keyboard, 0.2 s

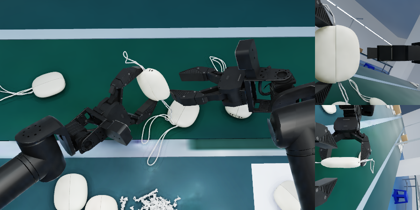R 50 665 442, -85 42 31, 40 15 90, 60. L -19 708 486, 67 0 75, 33 89 -30, 101. Camera 861, 0 87 50, 100 0 0

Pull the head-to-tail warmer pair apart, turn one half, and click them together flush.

R> a8 f4 w3 x1 L> x41
